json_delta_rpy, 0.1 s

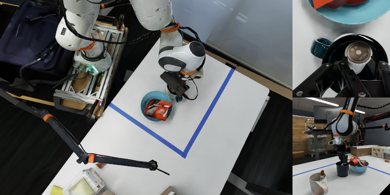R 451 -56 82, -9 -10 -99, -82 57 2, 40. Camera 376 -425 997, -7 29 -96, 97 23 0

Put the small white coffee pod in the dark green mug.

{"arm": {"grip": 0.56}}
